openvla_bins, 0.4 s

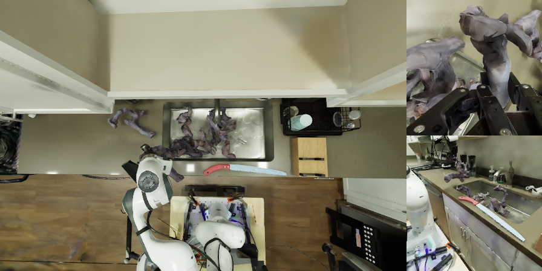R -261 82 905, -24 -21 95, -51 -80 -30, 26. Camera 1150, -6 -10 -99

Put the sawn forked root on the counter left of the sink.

104 131 131 128 126 121 0
